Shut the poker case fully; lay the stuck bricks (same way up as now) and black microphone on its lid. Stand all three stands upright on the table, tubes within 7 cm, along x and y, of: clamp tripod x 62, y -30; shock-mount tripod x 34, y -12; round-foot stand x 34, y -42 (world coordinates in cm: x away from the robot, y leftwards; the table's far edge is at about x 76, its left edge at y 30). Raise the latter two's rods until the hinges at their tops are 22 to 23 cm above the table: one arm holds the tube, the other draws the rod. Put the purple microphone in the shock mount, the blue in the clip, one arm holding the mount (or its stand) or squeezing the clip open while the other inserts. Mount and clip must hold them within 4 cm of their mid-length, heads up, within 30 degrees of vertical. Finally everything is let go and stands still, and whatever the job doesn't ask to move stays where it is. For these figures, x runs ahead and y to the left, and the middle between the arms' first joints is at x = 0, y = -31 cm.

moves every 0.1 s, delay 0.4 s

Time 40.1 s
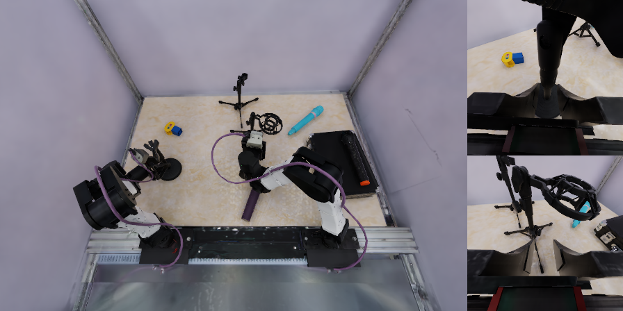C561 R520690377526506596597496474042 L423694356563515576577497436044

R487502504504500502500
R490502502
R492502501
R492502500
R492503500
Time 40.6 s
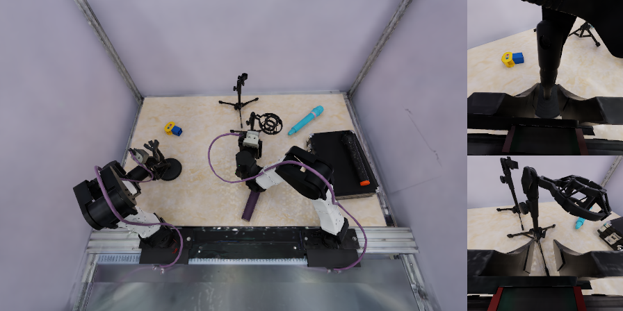C561 R517690379527503596596496473042 L423694356563515576577497436044

R492503500
R493504500
R496503500
hold
hold
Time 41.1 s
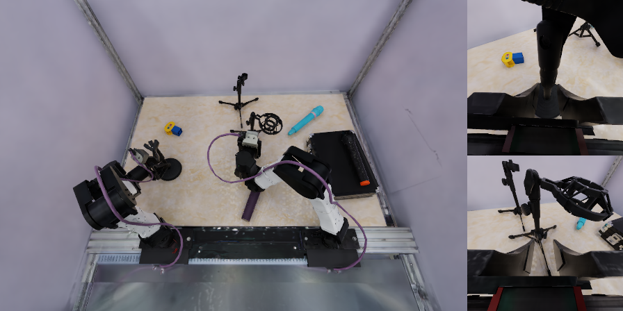C561 R516690379527502596596498473042 L423694356563515576577497436044

hold
hold
hold
hold
R499501508 L500500500500500500460
